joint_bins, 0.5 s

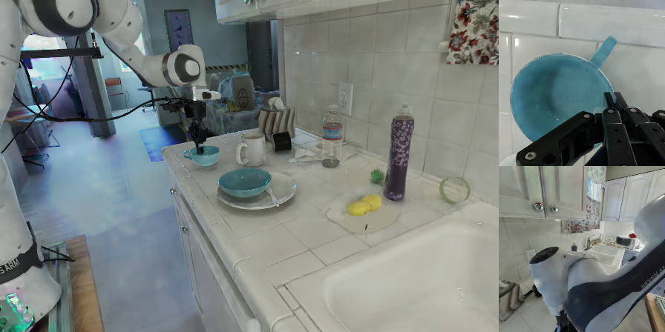R joints 17 26 13 -100 -12 116 37, 547 278 58, -10 -15 -98, 2 99 -16, 4. Camera 185 -698 411, 46 80 -39, 85 -52 -8

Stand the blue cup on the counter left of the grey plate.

128 132 128 127 127 133 129 1
